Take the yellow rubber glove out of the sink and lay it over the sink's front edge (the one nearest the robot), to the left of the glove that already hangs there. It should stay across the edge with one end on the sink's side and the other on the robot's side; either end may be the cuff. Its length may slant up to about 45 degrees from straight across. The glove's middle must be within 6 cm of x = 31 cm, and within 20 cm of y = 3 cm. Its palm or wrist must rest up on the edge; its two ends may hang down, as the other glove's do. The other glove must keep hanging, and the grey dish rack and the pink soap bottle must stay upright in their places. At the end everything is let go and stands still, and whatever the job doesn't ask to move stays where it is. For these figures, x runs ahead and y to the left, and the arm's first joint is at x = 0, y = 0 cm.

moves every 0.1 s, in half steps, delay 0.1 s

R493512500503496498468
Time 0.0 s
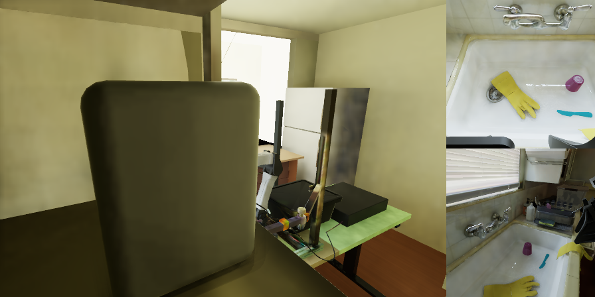C515 R477633478434564461449501586074

R486526500505490497468
R472554498512480492481
R456582496516470489500
R442618494524458486500
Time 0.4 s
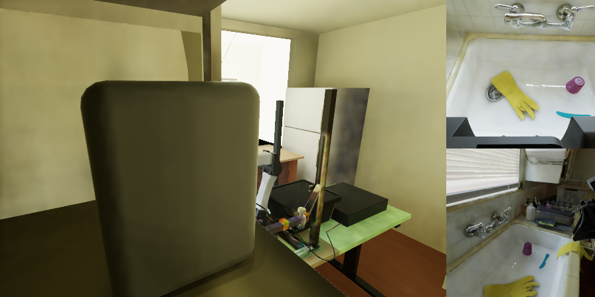C515 R474636478437566459446499584041

R435640494529448482500
R431650491531440481500
R429652493531436481500
R426638490527434486500
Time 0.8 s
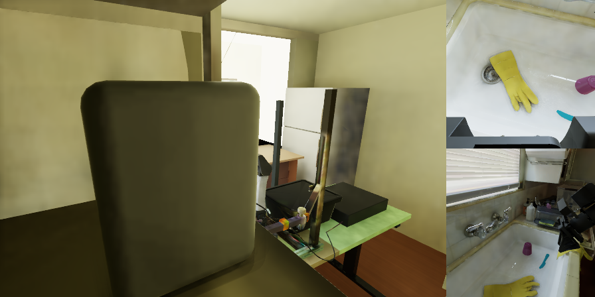C515 R466654479452577458431496572041

R420626489525434490500
R421626491525434490500
R426634495528434488500
R437642504531436481500
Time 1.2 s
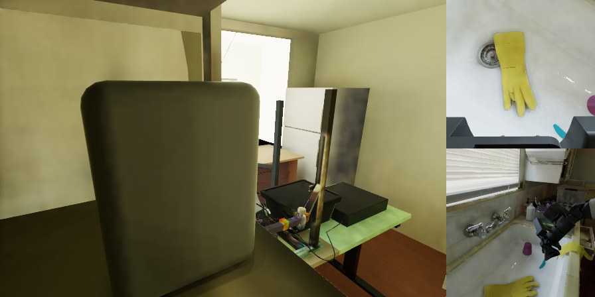C515 R450679477473587459411493544041

R446646510533436477500
R459632514530442477500
R472618519529450478500
R491590523525462480500
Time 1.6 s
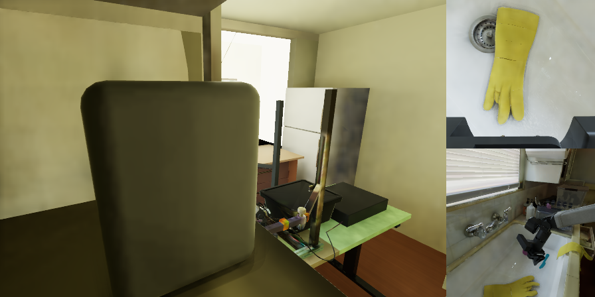C515 R437700476489593465401495516041

R501568523522470483500
R516544523516480484500
R522532521513488487500
R525526519510494486500
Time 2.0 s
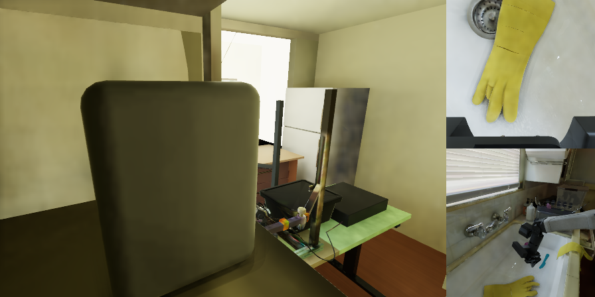C515 R433707477497596471400497501041

R523526516508496487500
R519526514508498490500
R519528514508498490500
R519528514506500491500
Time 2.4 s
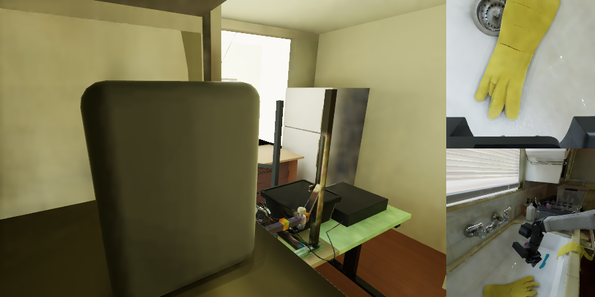C515 R434707477499596473400498499041

R516522509504500492500
R509510506
R504502502
hold
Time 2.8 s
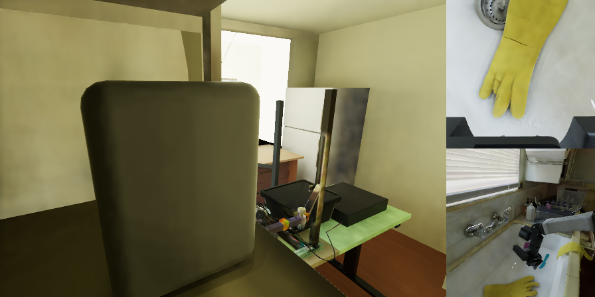C515 R436710479502597475400502499041

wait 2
R502530503
R502560506
R500572507
R493582505
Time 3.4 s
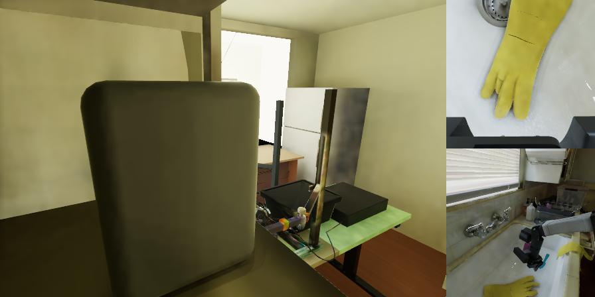C515 R437712479504597476400504499041

R487580502497502507500
R480570499497502509500
R478560496495502511500
R477548494495502511500
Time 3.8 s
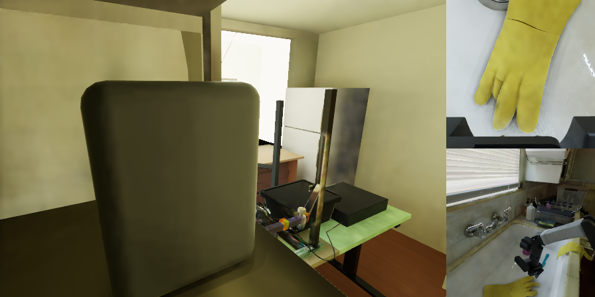C515 R440727481506597477400506500041

R478538493497502509500
R479530495496502508500
R482524495497502507500
R484516494497500507500
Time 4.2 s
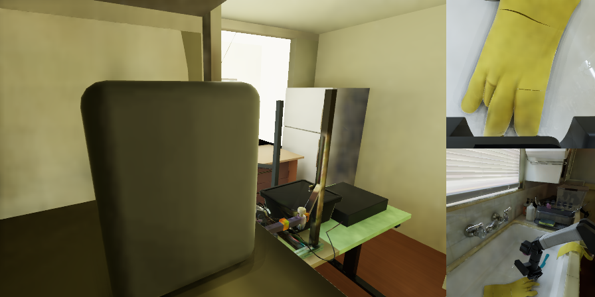C515 R439734481505597476400505500041

R485510489497500507500
R485506481496500505500
R486506476
R485506474
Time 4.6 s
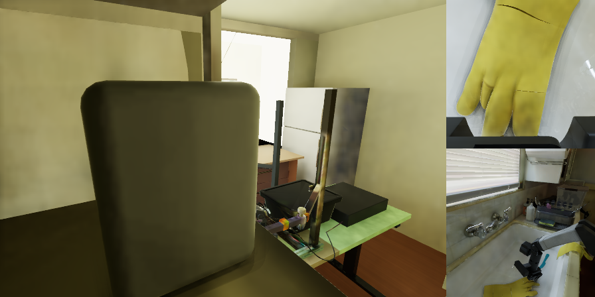C515 R438735481504597476400504500041

R487502477
R490500478
R491498480
R491498480
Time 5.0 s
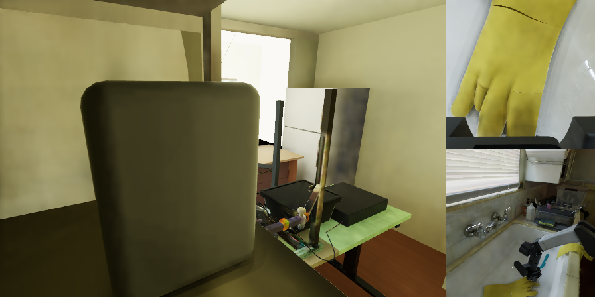C515 R438736481504597476400504500041

R491498480
R491498480
R492498481
R493498486
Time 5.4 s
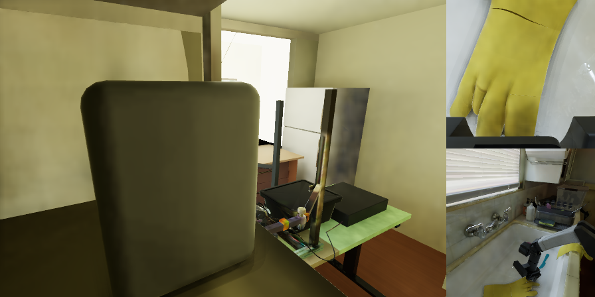C515 R437736480503597476400504500041

R494498492
R496498498
R496498501
R497498502
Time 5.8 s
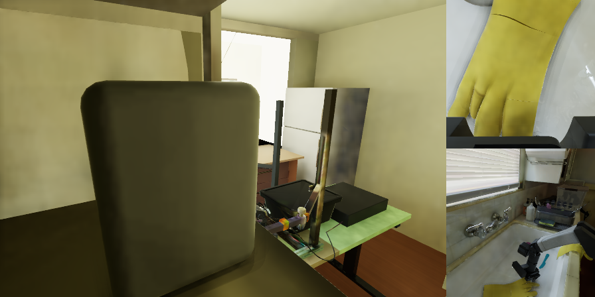C515 R437736478503597475400503500041

hold
hold
hold
hold
R500500500500500500460
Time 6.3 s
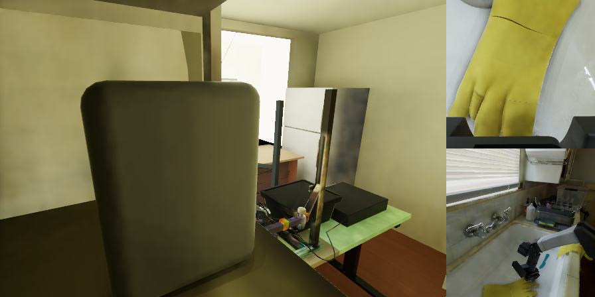C515 R437736478502597474400503500041

R500500500500500500460
R500500500500500500472
R501500502503500501481
R501500502503500501481
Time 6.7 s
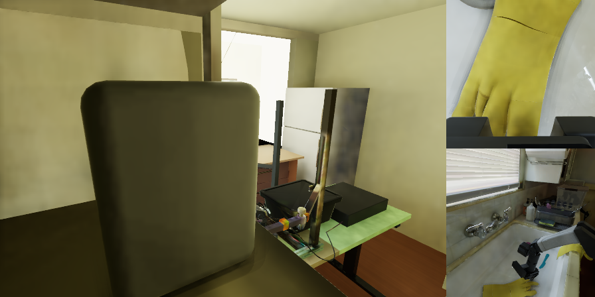C515 R437736478502597474400502500020

R501500502502500499481
R501500504
hold
R501488502
R501478502
R499446503
R499414503
R498376501
R492342498
R482330495498500508490
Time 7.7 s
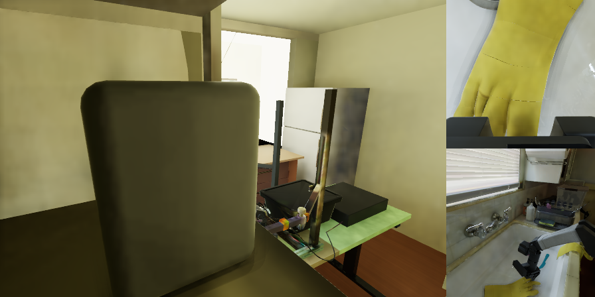C515 R439731479507597476400507500019

R479332495498500511490
R489368498498500508490
R499404503
R507440507
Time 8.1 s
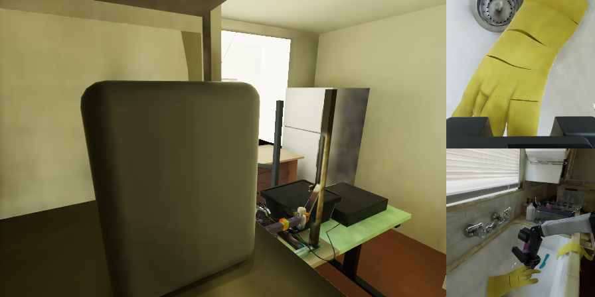C515 R435713477502597474400502500019

R507458507
R503462505
R498462501
R496462501
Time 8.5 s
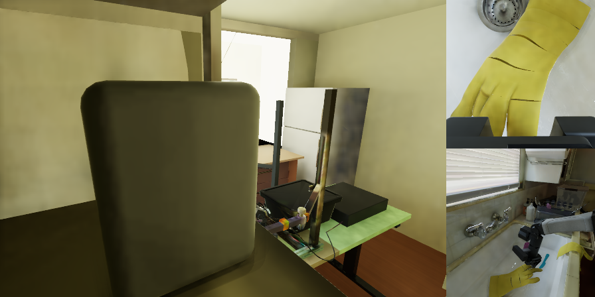C515 R437710478504597475400504500019

R494462499
R492462498
R492466498
R492476498
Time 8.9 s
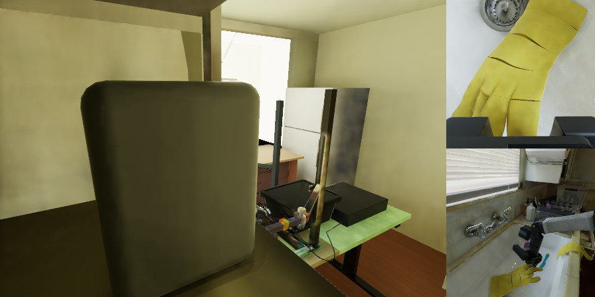C515 R437707478504597475400504500019

R496490498
hold
R503510501
R504510502
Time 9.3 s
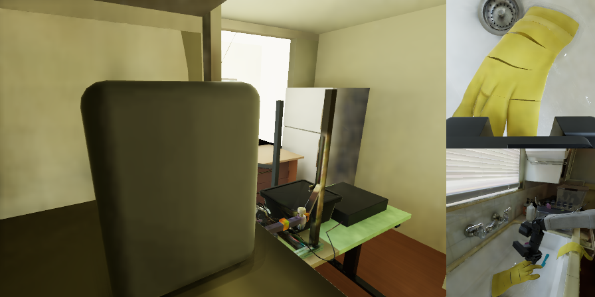C515 R436704478501597474400501500019

R504510502
R503510501
R503510501
R503510501
R503510501
R503510501
R507496503501504497490
R513484505
R527446511499512498490
R539410514496518501490
R555368520493526505490
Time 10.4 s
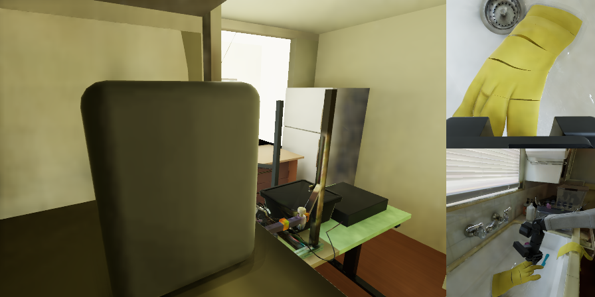C515 R437704478502597475400503502019

R561338521490532510490
R585354532488538511490
R609388542487540509490
R630444549486542505490
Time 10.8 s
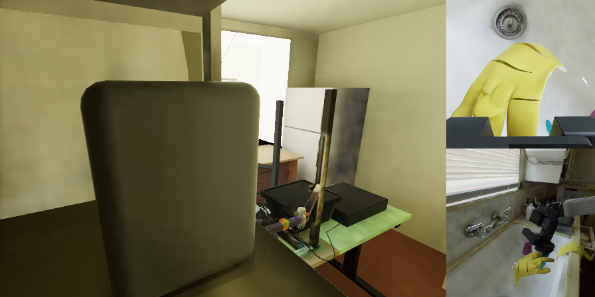C515 R451681483496596472401500516019

R629480547487542506490
R624496543485540510490
R616498539485540513490
R609494539484540516490
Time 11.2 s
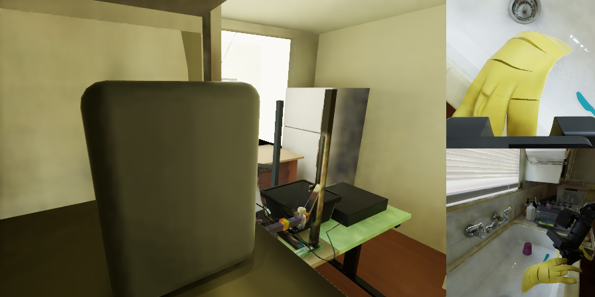C515 R477677492493596471406503535019

R606492539485540517490
R598504537486538515490
R593514536487534513490
R570534527491528508490
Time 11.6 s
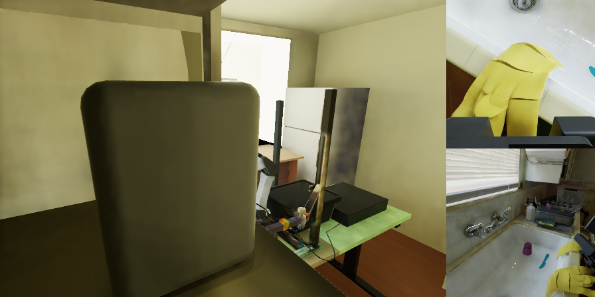C515 R496677499483593468413501549019

R551548521493522507490
R522558511495514503490
R505562504496510505490
R492552498497506507490
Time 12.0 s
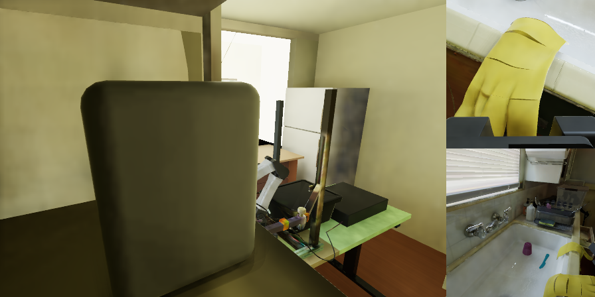C515 R508684503478592468419501559019

R489548498497504507490
R488530496497502507490
R491518497496500505490
R492510498
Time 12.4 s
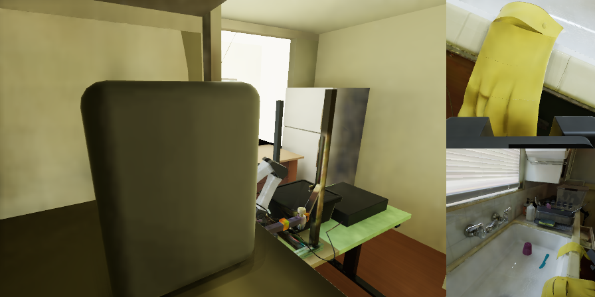C515 R508690503476592468420500560019

R494508499
R499510498
R501510497
R502508499
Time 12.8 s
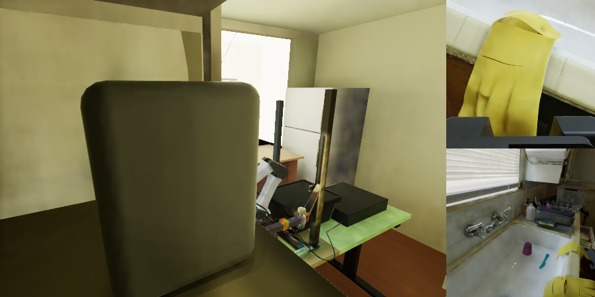C515 R506690503474591468421499561019

R502504499
R503502498
hold
hold
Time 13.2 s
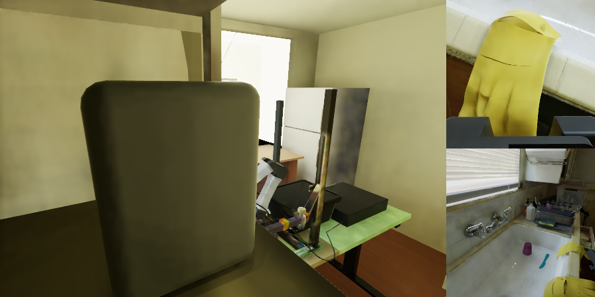C515 R507691503474591467421500561019

R502500499500500500528
R502500499500500500528
R502500499500500500526
hold
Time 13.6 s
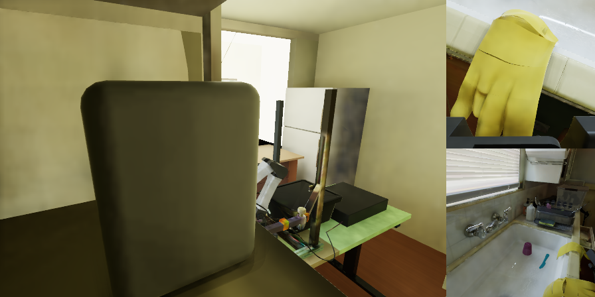C515 R507691503474591467421500561044

hold
hold
hold
hold
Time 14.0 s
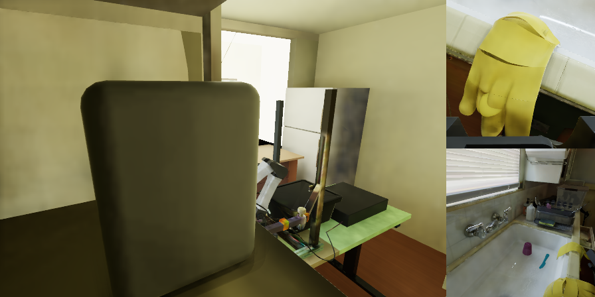C515 R507691503474591467421500561046

R500486500
R500474500
R499438503
R498404501
R496378501
R504376502
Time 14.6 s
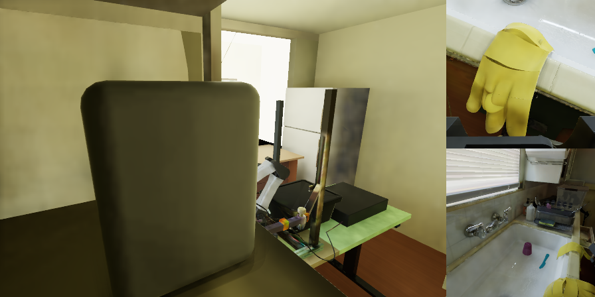C515 R505682503472590466421498561046

R519410506503500491500
R528442510505500487500
R531474510505500487500
R526488509504500488500
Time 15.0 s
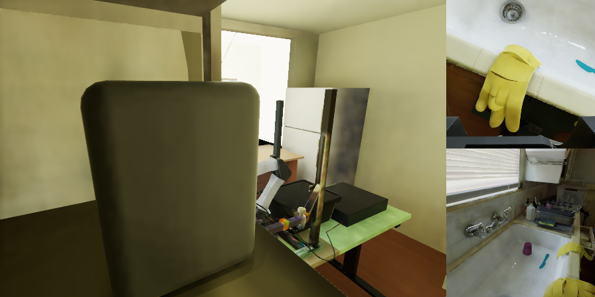C515 R503668502470589466421497561046

R516492506504500492500
R508490504
R502488503
R499488503
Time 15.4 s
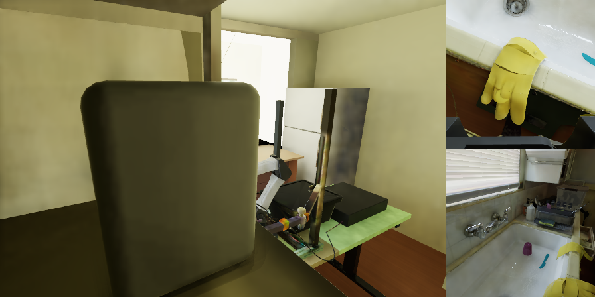C515 R506668503474591467421500561046

R498490501
R498494501
hold
hold
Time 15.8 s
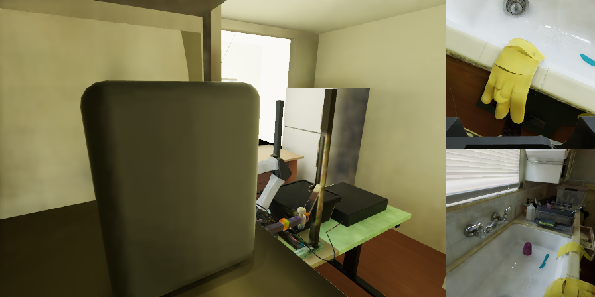C515 R506666503474591467421499561046

hold
hold
hold
hold
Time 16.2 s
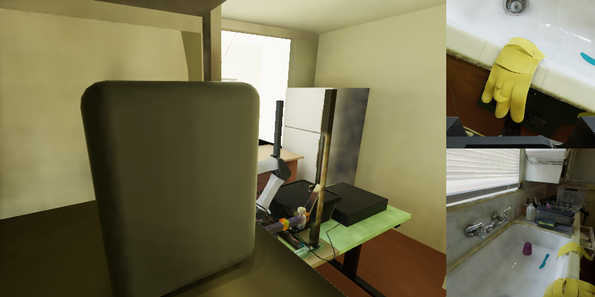C515 R506666503475591468421499561046

hold
hold
hold
hold
